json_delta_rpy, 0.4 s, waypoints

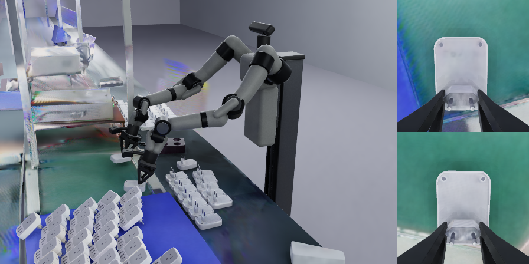R 609 -134 52, 38 9 -92, 25 -97 1, 34. L 605 178 53, 38 -9 -92, -25 -97 -1, 34. Camera 911 1703 818, -32 -88 -34, -94 34 0

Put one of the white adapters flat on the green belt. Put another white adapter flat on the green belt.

{"right": {"position": {"x": -1.4, "y": 3.9, "z": -13.3}, "rotation": {"roll": 0.5, "pitch": 0.3, "yaw": -3.6}, "grip": 0.00}, "left": {"position": {"x": -1.9, "y": -2.4, "z": -13.9}, "rotation": {"roll": 0.1, "pitch": 0.4, "yaw": 4.2}, "grip": 0.00}}
